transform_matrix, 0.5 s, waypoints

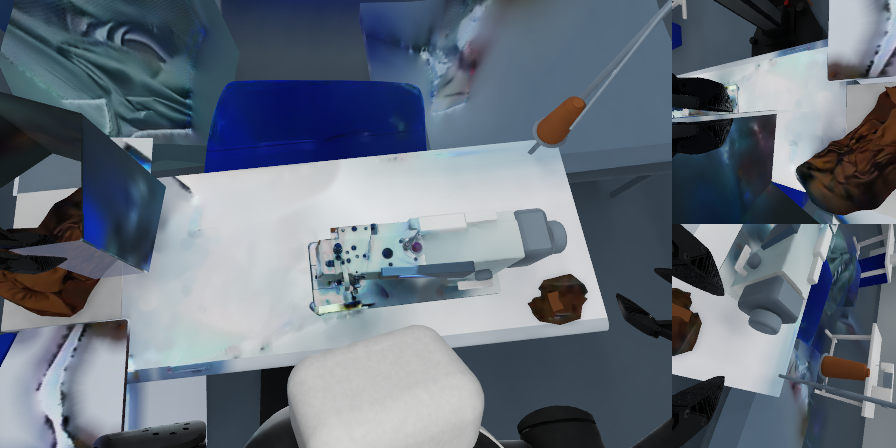R 278 -559 246, 72 38 -58, 48 -88 3, 92. L 328 501 374, 10 -43 -90, 99 8 7, 5. Camera 148 33 1091, 30 -1 -95, -3 -100 0
right matrix: 0.493 0.482 0.724 0.278 0.299 -0.876 0.379 -0.559 0.817 0.030 -0.576 0.246; gripper: 0.092
left matrix: -0.045 0.994 0.099 0.328 0.898 0.084 -0.432 0.501 -0.438 0.069 -0.896 0.374; gripper: 0.005

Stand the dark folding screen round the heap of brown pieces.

left matrix: -0.024 0.995 0.100 0.325 0.897 0.066 -0.438 0.501 -0.442 0.079 -0.894 0.268; gripper: 0.000
